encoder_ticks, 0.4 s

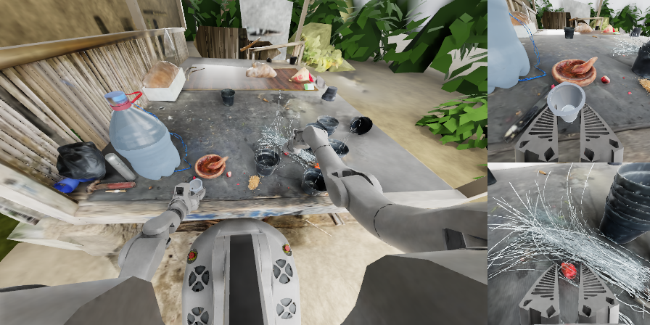R joints -19 -17 -7 -63 38 -55 -24, 709 -354 25, 56 -15 -82, -26 -97 0, 54. L joints 90 5 -2 -130 -1 37 -8, 427 217 38, 78 -11 -61, -14 -99 0, 57. Base. Head -5 50. Camera 45 19 699, 65 -7 -76, -7 -100 3
1828,1858,1967,1335,2475,1422,1777,54,3077,2107,2024,573,2037,2465,1961,57,0,0,2048,1996,2613

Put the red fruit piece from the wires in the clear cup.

1828,1858,1967,1335,2475,1422,1777,31,3077,2107,2024,575,2037,2466,1961,62,0,0,2048,1996,2612
